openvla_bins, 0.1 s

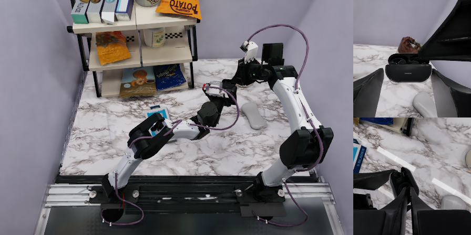R 245 -167 919, -52 -24 82, 82 -40 41, 4. L 216 -132 938, 37 -89 26, 82 18 -54, 69. Camera 959, 1 -50 -86

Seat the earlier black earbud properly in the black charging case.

128 128 128 128 128 128 11 128 128 128 128 128 128 69
